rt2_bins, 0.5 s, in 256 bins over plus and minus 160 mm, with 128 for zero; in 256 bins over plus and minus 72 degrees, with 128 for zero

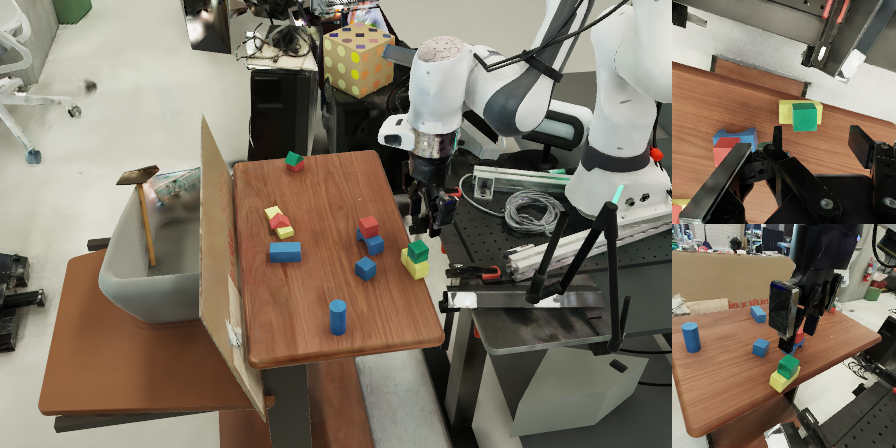R 415 143 118, -1 0 -100, -32 95 1, 65. Camera 679 1067 913, -8 -76 -64, -99 11 0

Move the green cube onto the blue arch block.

0 128 128 128 128 128 128 65
